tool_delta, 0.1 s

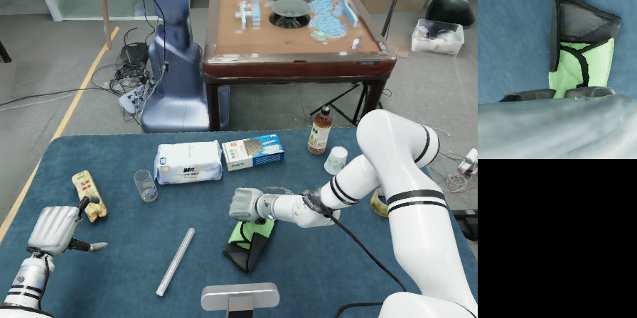R 38 803 455, 31 95 0, -87 29 41, 0, tips 0 106 109, -12 115 137, -19 82 91, -37 86 78, -52 84 64. L -365 695 390, 35 79 51, -25 -45 86, 94, tips -40 68 141, -42 151 157, -7 82 92, 3 93 75, 22 93 73. Camera 910, -1 76 65, 100 1 0

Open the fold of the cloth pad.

R500492500498500500501t500500500i500500500
